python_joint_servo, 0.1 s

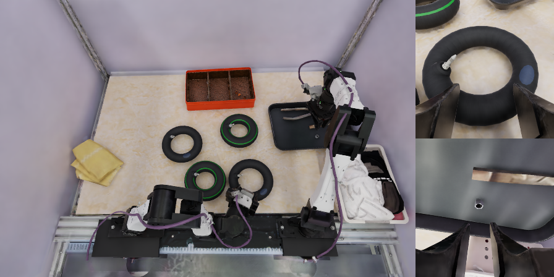R joints -13 128 110 -70 0 -32, 400 -416 68, 2 0 -100, 33 -95 0, 25. L joints -95 123 41 70 -65 -12, 125 -100 54, 88 -47 -10, -47 -88 2, 65. Camera -160 10 979, 48 4 -88, 1 -100 -4
right.servo_j([-0.223, 2.235, 1.926, -1.223, -0.004, -0.565])
right.gripper.move(0.025)
left.servo_j([-1.650, 2.146, 0.709, 1.216, -1.142, -0.203])
left.gripper.move(0.065)

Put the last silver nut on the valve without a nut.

right.servo_j([-0.228, 2.232, 1.887, -1.228, 0.008, -0.560])
left.servo_j([-1.650, 2.172, 0.682, 1.143, -1.113, -0.213])
